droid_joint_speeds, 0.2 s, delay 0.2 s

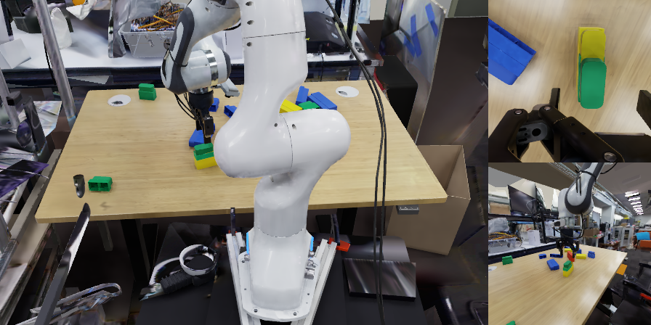R joints 20 21 8 -131 -5 153 -87, 462 254 120, -1 0 -100, -88 -47 1, 75. Camera -683 -9 917, 78 9 -61, 11 -99 -1

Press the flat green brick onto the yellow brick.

done
